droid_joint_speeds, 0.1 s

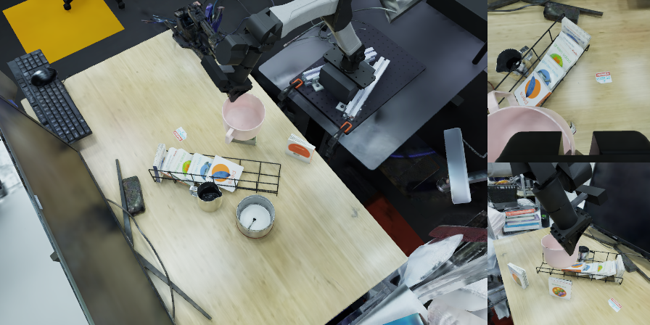R joints -9 121 123 -61 2 2, 479 -80 239, 51 -12 -85, -21 -98 1, 3. Camera 942 470 1245, -30 -33 -89, -74 67 0

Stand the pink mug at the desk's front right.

[-0.14, 0.03, 0.02, 0.01, -0.01, -0.01, 1.00]
